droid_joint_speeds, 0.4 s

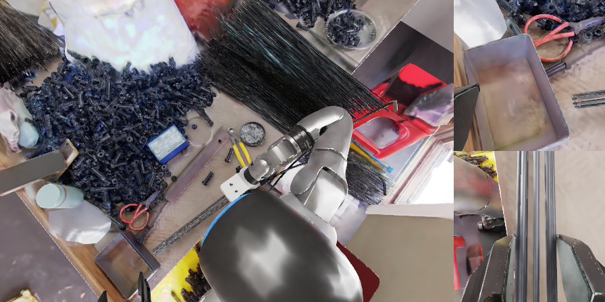R joints -31 -69 55 -54 48 43 3, 122 -43 41, 10 63 -77, 98 -19 -3, 25. L joints 16 40 73 -50 -12 75 -81, 163 274 155, 76 -31 -58, -36 -93 2, 82. Camera 103 0 686, 18 -20 -96, -74 -67 0

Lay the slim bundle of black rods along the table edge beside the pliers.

[0.07, 0.10, 0.15, 0.20, -0.28, -0.14, 0.10, 1.00, 0.00, 0.00, 0.00, 0.00, 0.00, 0.00, 0.00, 0.00]
